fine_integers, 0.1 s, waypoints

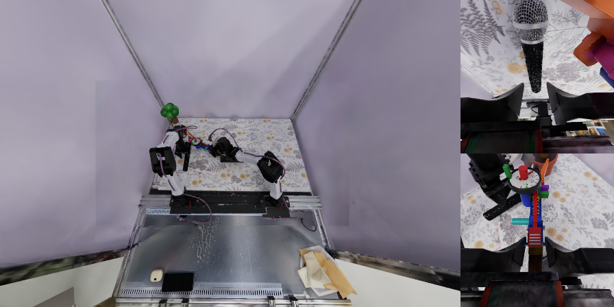R 342 134 124, 47 77 -44, 84 -54 -6, 46. L 317 343 69, 3 -1 -100, 1 -100 1, 53. Camera -175 -4 972, 50 0 -87, 1 -100 0
34176,13368,12448,-20247,-10534,-12206,4615,31725,34264,6892,31351,220,444,5287

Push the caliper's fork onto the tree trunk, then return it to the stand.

35929,13833,14357,-19906,-9836,-13892,0,31811,34264,6811,31396,275,376,5296
